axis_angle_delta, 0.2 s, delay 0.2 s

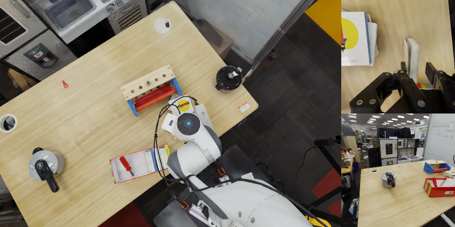R 393 -86 89, -2 -2 -100, -93 36 1, 35. Camera 368 15 1044, 14 -12 -98, -66 -75 0

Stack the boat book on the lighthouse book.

position: 0.7 0.0 -0.5; rotation: 0.58 -0.79 -0.20 1.5; gripper: 0.0
